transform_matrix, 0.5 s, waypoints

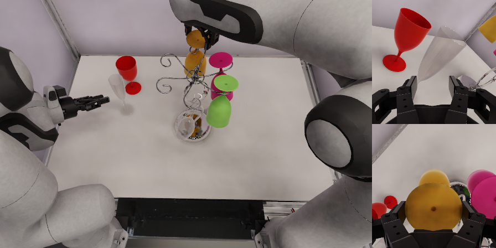R 544 -10 374, 12 4 -99, -66 -74 -11, 72. L 460 347 154, 57 -74 -36, -53 -66 52, 47. Camera -98 9 947, 50 2 -87, 3 -100 -1
right matrix: 0.738 -0.664 0.118 0.544 -0.672 -0.739 0.043 -0.010 0.059 -0.111 -0.992 0.374; gripper: 0.072
left matrix: 0.626 -0.534 0.568 0.460 0.106 -0.663 -0.741 0.347 0.772 0.524 -0.359 0.154; gripper: 0.047

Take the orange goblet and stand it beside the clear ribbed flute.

right matrix: 0.738 -0.665 0.116 0.532 -0.673 -0.739 0.041 -0.026 0.059 -0.108 -0.992 0.374; gripper: 0.033
left matrix: 0.811 -0.282 0.513 0.456 0.344 -0.478 -0.808 0.330 0.473 0.832 -0.291 0.219
